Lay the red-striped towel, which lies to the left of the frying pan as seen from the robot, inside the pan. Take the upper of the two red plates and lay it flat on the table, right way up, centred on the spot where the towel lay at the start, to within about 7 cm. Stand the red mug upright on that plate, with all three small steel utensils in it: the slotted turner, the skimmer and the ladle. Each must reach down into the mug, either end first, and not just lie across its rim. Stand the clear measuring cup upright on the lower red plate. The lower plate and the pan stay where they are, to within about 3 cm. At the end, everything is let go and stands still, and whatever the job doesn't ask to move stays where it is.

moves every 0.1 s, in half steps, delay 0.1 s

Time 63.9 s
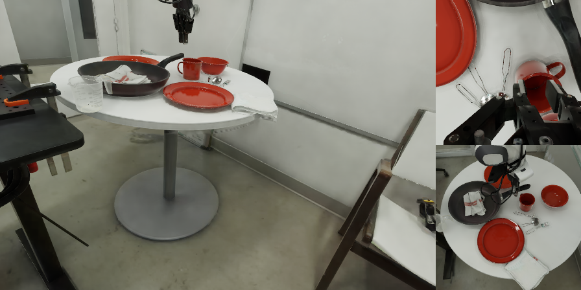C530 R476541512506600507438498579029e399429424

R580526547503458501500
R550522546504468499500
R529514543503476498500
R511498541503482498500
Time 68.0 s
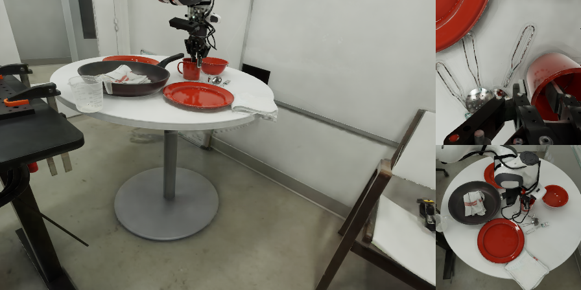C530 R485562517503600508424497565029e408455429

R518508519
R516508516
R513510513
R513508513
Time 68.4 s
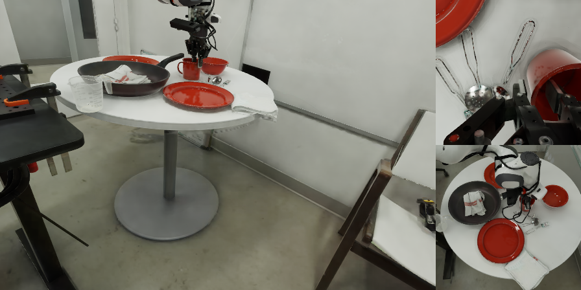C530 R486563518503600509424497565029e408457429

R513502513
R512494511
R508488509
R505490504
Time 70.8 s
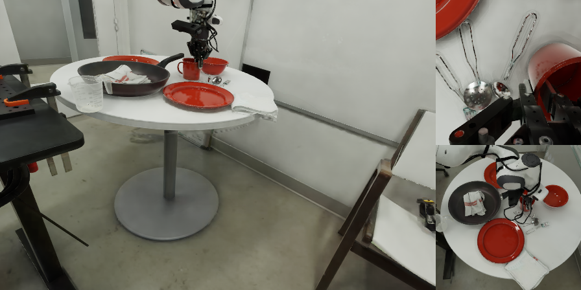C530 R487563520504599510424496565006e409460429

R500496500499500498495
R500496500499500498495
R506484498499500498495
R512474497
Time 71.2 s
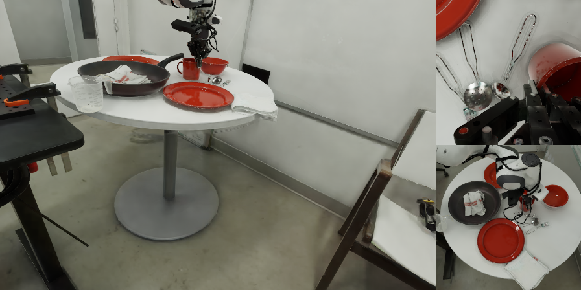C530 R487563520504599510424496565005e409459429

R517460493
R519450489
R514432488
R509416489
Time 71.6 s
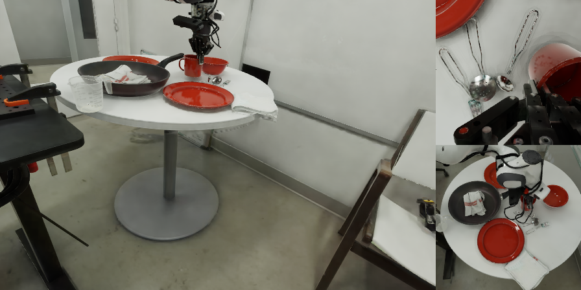C530 R490557519504599511424496565005e409455428

R480392492498496501496
R455374494
R417376503498490501496
R387386508496486501495
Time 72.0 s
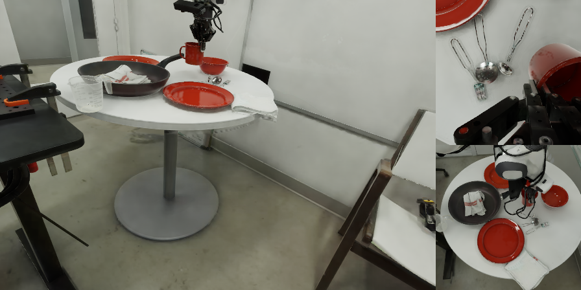C530 R487541520504599512423496563005e406444426

R354420519496482501496
R333450528494482499496
R326488535496484498496
R329514540498490494496
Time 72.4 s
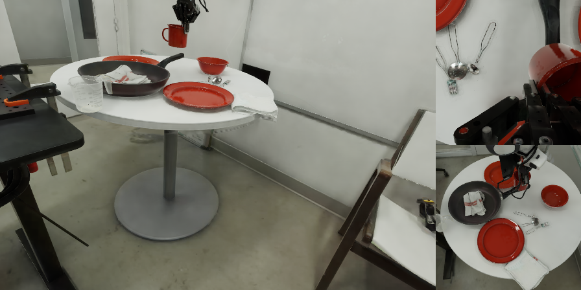C530 R463531526500599511416494554005e397430426

R338538539500496493496
R345552539500498493496
R356562537500500493496
R366566537502502492496
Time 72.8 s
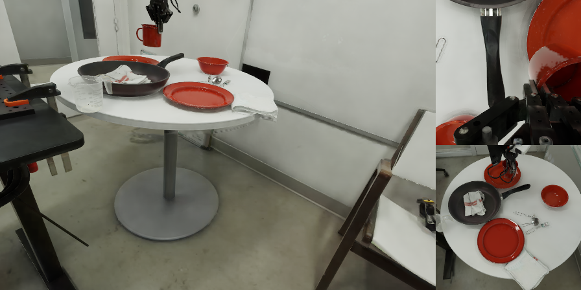C530 R435538532498600510413494550005e388424429

R391566535503504491496
R407566534503504491496
R442566529503504491496
R470568527503506491496
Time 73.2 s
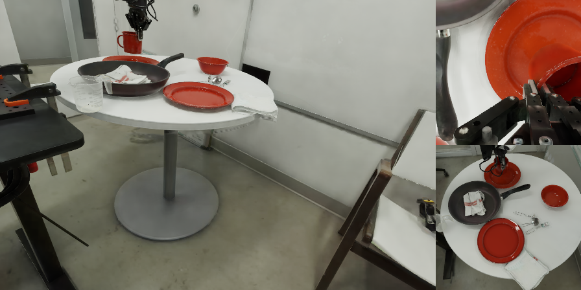C530 R416548535499600509413494548005e382425432

R498568526504506492496
R517568525504506492496
R524558525504506492496
R525548526504506492496
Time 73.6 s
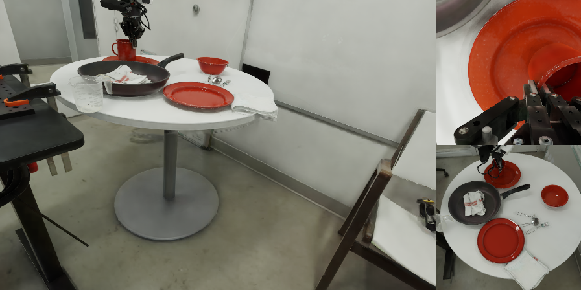C530 R412557535499600509413494548005e381428434

R526536528504506492496
R528530531504506492496
R527520533504506492496
R528516534506506491496
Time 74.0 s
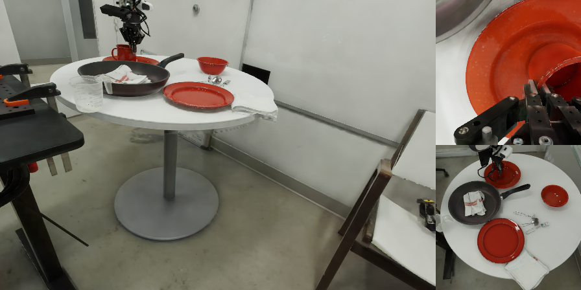C530 R412561534498600509413494549005e382430436

R528512534506506491496
R527510533504506492496
R526510531504506492496
R526508531504506492496
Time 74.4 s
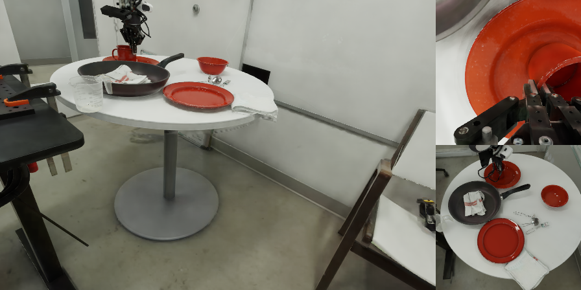C530 R412561535499600509413494549005e382431436

R523508528504504492496
R517506525503502493496
R508504516
R503504508
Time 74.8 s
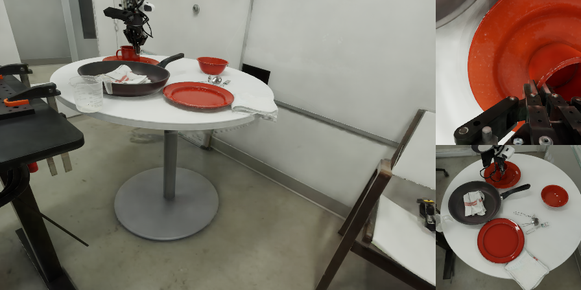C530 R416562538502599511414496550005e382433437

R498504501
R497504495
R498504494
R498504494
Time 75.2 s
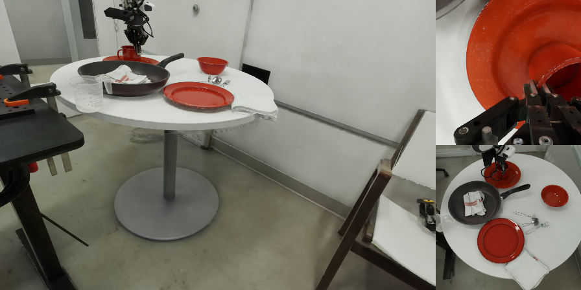C530 R416562539503599511414497550005e382434438

R498504494
R498504494
R498504494
R498504494
R498504494
R497504492498500501531
R497502492498500501531
R498500494498500501529
R500486500500500500520
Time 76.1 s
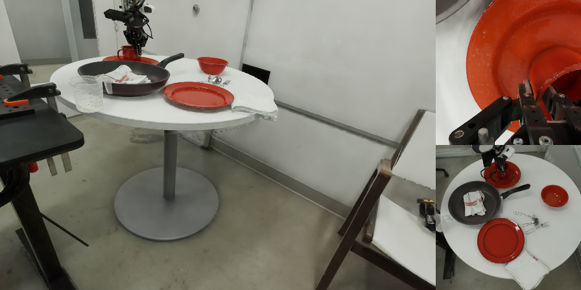C530 R416564538503599510414497550021e382435438

R501474504502500499511
R502470506
R501448504
R501426502
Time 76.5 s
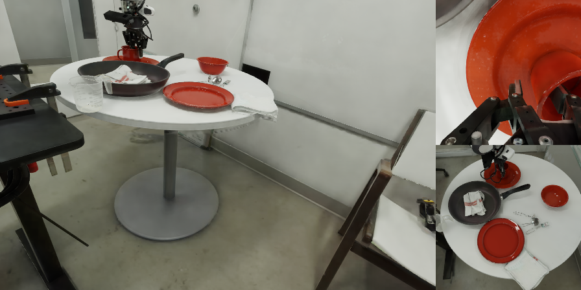C530 R415565537503600510414497550037e382435438

R511406495
R520392487
R555390470503500501500
R586394456
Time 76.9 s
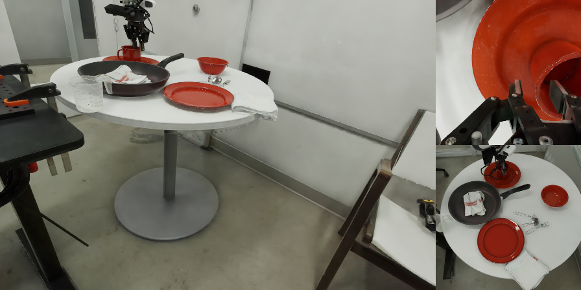C530 R418557539504599511414498551037e382432436

R623418439503500501500
R644438427504500502500
R648464422506500501500
R644482420508498502500
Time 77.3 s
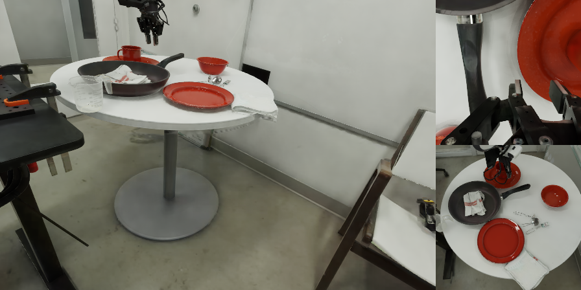C530 R437548531507599512415499553037e387427431

R636496423510498501500
R632504428513496498500
R633512432515496497500
R634520434517496496500
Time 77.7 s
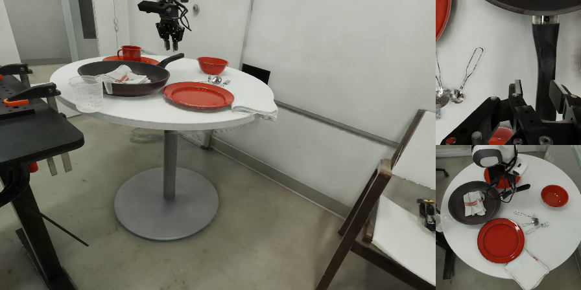C530 R463551515509599513416501554037e397428425

R634524438516496494500
R632524442516496494500
R622522456515496497500
R612520470515498497500
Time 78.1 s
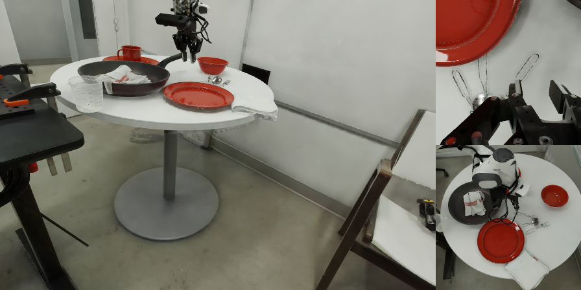C530 R480557503512598515416502554037e405432421

R596518486515498497500
R583516497515496497500
R561514512515496497500
R548510521513496498500
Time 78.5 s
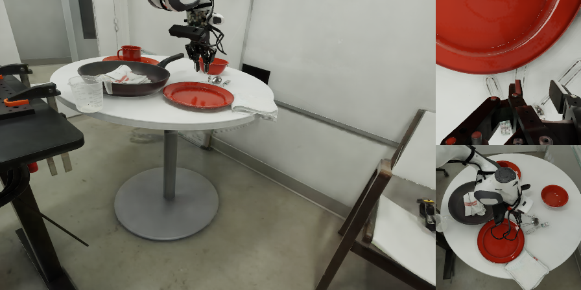C530 R495563495514598516416503554037e412438418

R532498526513496498500
R522488529512496499500
R516480528513498501500
R515476526513498501500
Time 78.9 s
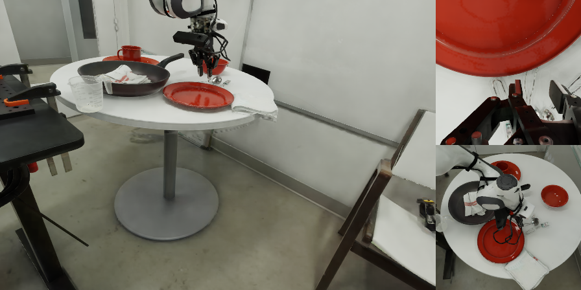C530 R497566495514598517416503554037e414442418

R513474523513498501500
R513476520512498499500
R513480515509498499500
R508486509
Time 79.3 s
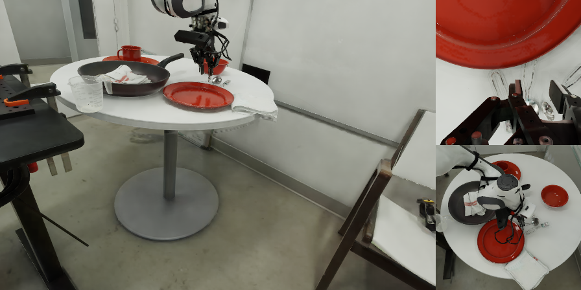C530 R498564498514597521416501554037e414442417

R502492506
R497498502
R496500501
hold
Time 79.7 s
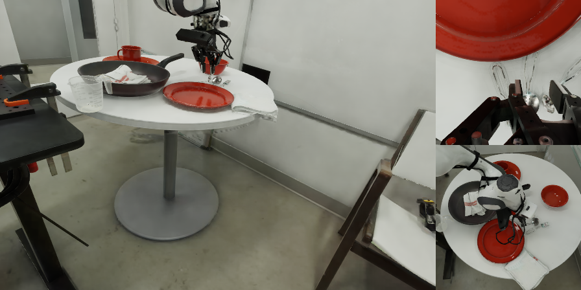C530 R499563499514596522415500553037e415443417

R498500497
R498500497
R498500497
R498500497
R498500497
R498500497
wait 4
R505520504498498501500
R511540512498496501500
R513558515
R519570521
R517566522
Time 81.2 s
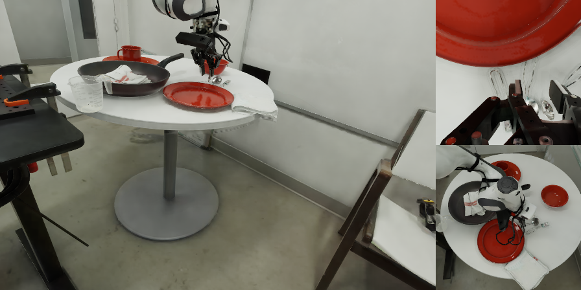C530 R498568498513597522415500552037e415446418

R517556522
R518540519
R517530518
R516522516
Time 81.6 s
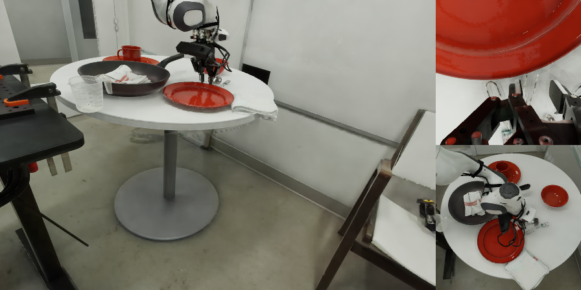C530 R499575500513597522415500552037e416452419

R514520514
R513518513
R512518511
R512518511
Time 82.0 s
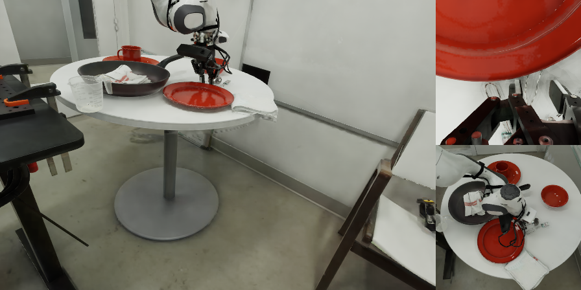C530 R499577500513597522415500552037e416454419

R512518511
R511516509
R511514509
R511510509
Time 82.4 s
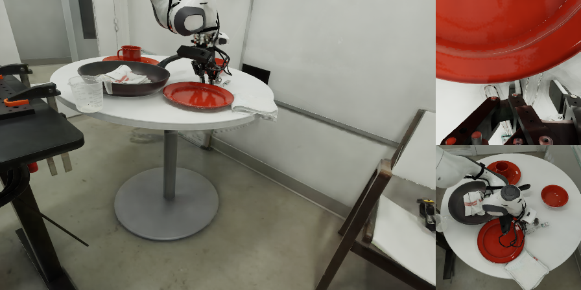C530 R499578500513597522415500552037e417455419

R511510509
R510510508
R510510508
R507510507
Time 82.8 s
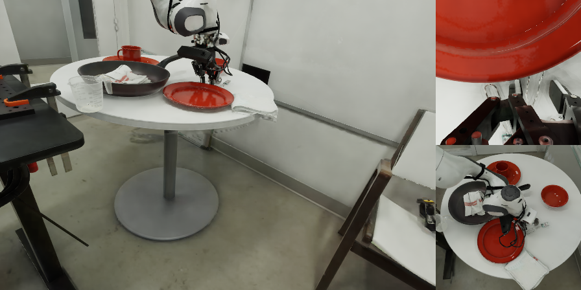C530 R500578501513597522415500552037e417456419

R505510504
R502510499
R499510496
R497510495
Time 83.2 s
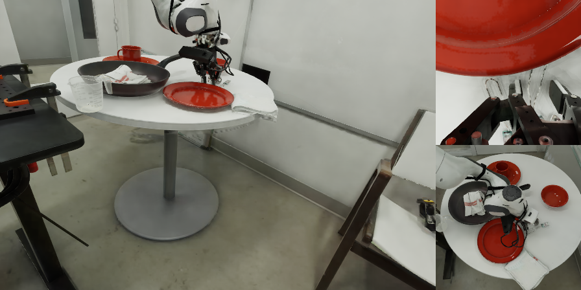C530 R501578502514596523414500552037e417458420

R496508493
R496508493
R496508493
R496508493
R496508493
R496508493
R496508493498500501464
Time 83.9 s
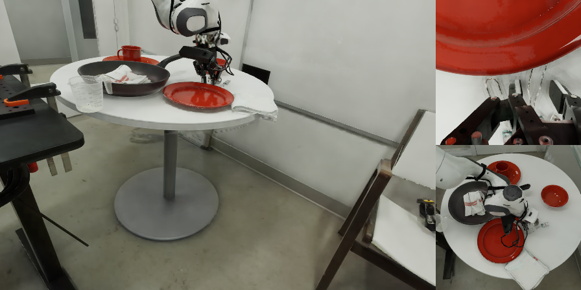C530 R501578502514597522414500551037e417458420

R496508493498500501464
R496508493498500501466
R494508492498500501476
R494504492500500500486
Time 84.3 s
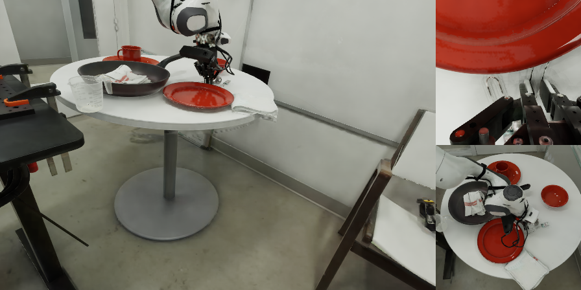C530 R501577502514597522414500551013e417458420

R494504492500500500488
R493504493500500500488
R493504493500500500488
R493504493
R493504493
R493504493
R493504493
R504492499
R515482504
R527468511
R538456518
R530428523496494501490
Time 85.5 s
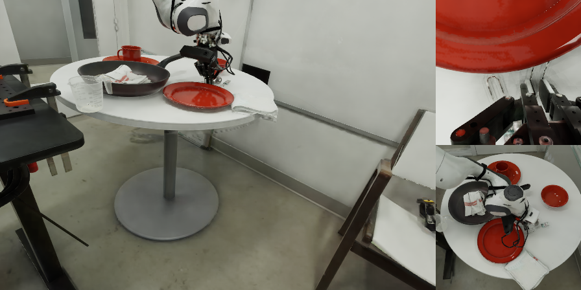C530 R502577503513597522414500551013e417458420

R517404525493488500490
R485376534480470499490
R451356542470456498490
R418338550458442495490
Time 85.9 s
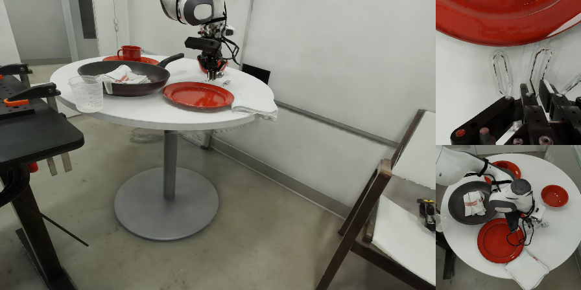C530 R503569505511598517410502543013e415457421

R398330552451434492490
R380338552446430488490
R374350549444428485490
R367368546443428480490
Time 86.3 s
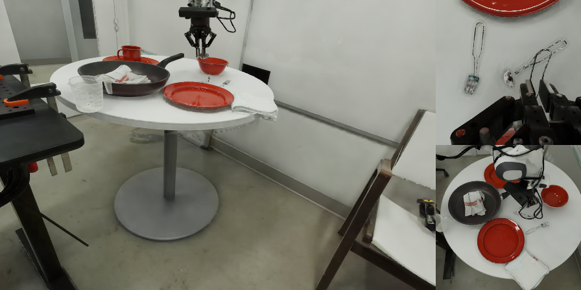C530 R487549515512599497401512509013e406449428

R364380546443430476490
R360390546444430475490
R357396548444432475490
R354404552446430474490
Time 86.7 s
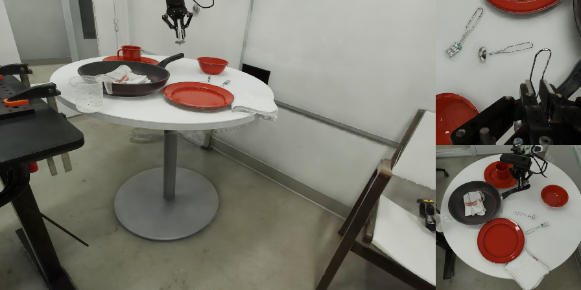C530 R464536523528593475408519467013e391444437

R356412554448430473490
R355428557450428473490
R357442556450430473490
R367468549453434474490
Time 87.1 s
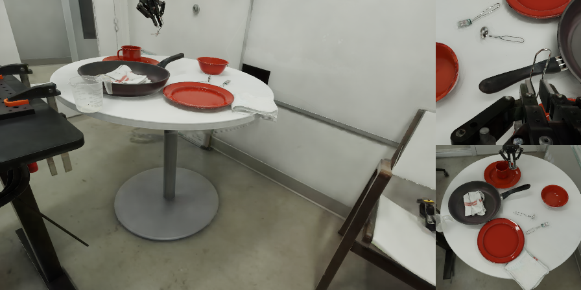C530 R436527534554577467434515426013e372444444

R378492544454438475490
R406516532462450480490
R429530524469462482490
R467536512481478489490
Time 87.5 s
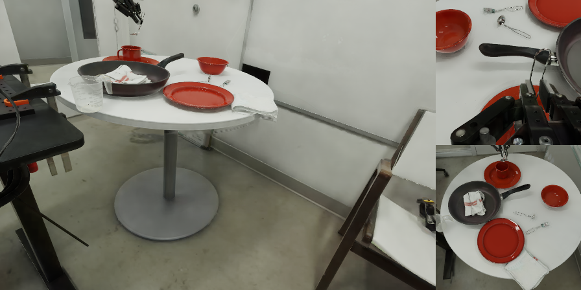C530 R417532540572563470460503409013e360448448

R493536507491488494490
R507534507
R511532512
R507532517
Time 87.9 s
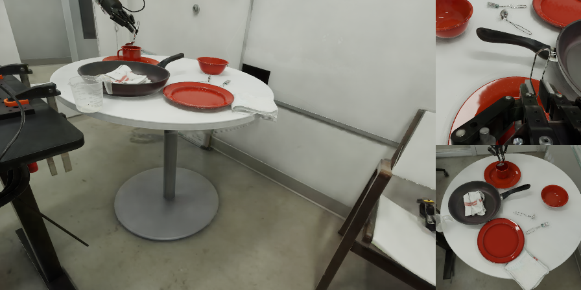C530 R415541539575559470464498407013e356454449

R502534521
R499536520507500500490
R499534520507500500490
R497526521508500502490
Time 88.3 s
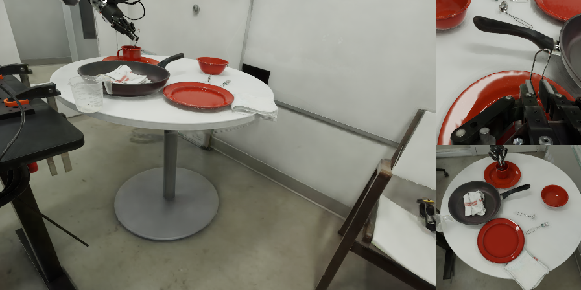C530 R415549538575559469465496406013e357459450

R498518523510502501490
R498504523510502501490
R498492523510502501490
R499486520510502501490
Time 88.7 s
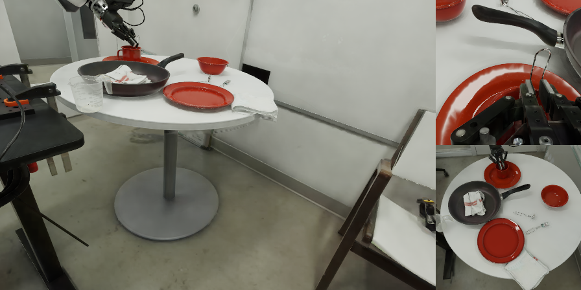C530 R415553538575559470465496406013e357463450

R499482520510502501490
R500480517510502501490
R500482517510502501490
R498484516508502502490
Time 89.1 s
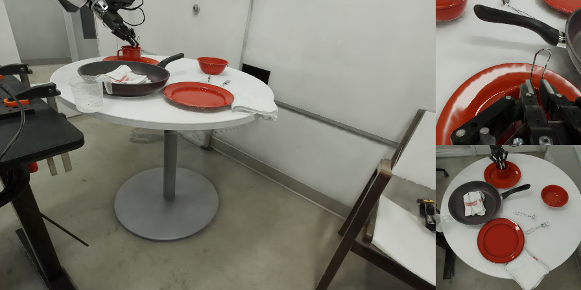C530 R415553539575559470465497406013e357463451

R498488508506502501490
R497494502
R496498498
R497500495
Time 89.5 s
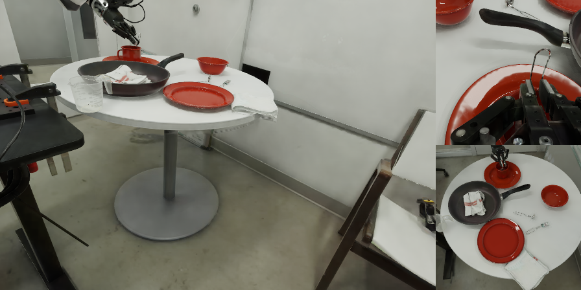C530 R415551541575559472465500406013e357463451

R497500495
R498498497
R499498496
R499498496
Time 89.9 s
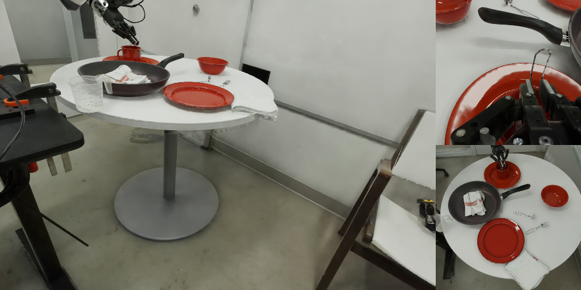C530 R415551541575560472465500406013e357463451

R499498496
R499500496
hold
hold
hold
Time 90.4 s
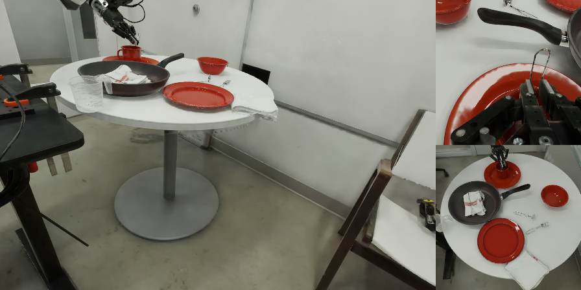C530 R414551541575560471465500406013e357463450

hold
hold
hold
hold
R498500501500500500524
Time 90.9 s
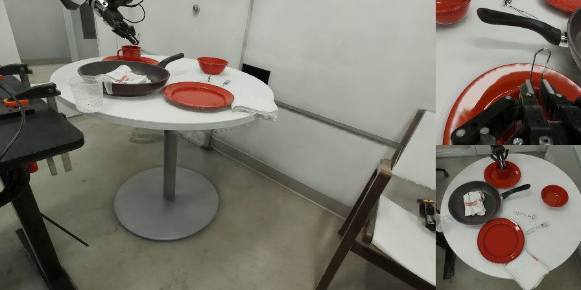C530 R414551541575560471465500406013e356462450

R498498501500500500524
R497498502500500500524
R497496502500500500514
R495494503500502500505
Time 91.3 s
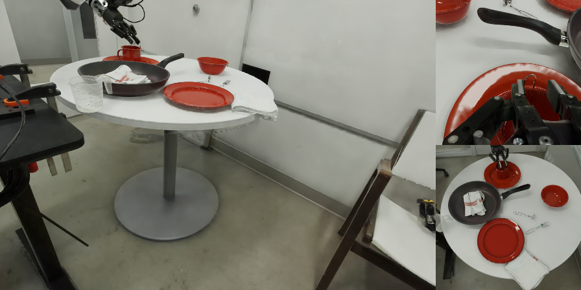C530 R414551541575560472465500406037e356462450

R492492503
R481480508
R471468510
R463454513504506499500
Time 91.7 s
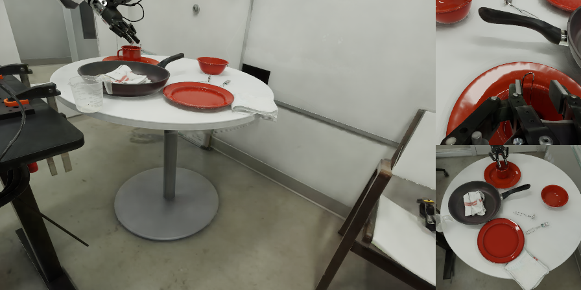C530 R413550542575561472465500406037e356462450

R459444511509512499500
R472442505525530498500
R486442497539546498500
R506444491548558496500
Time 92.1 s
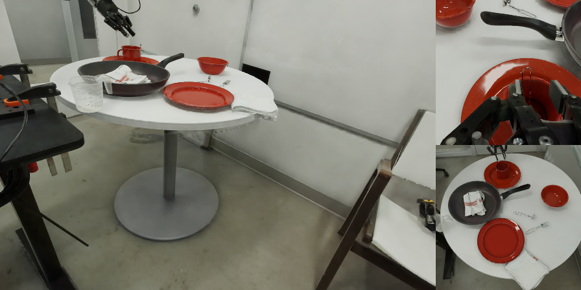C530 R407542544572564473456511411037e354458450

R519446485554566497500
R541450475552574499500
R557454464552578501500
R590468444550578503500e563432479
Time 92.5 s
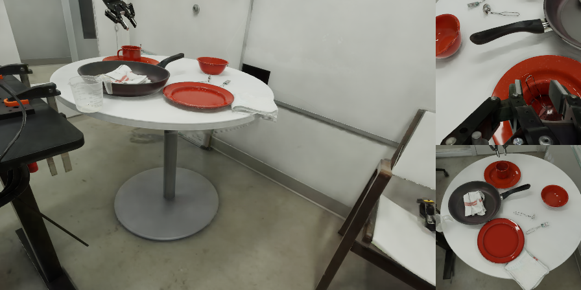C530 R410535544564570470434532432037e357453449

R613482431550578503500
R631502419554576505500
R638516412557572505500
R632530406558570507500
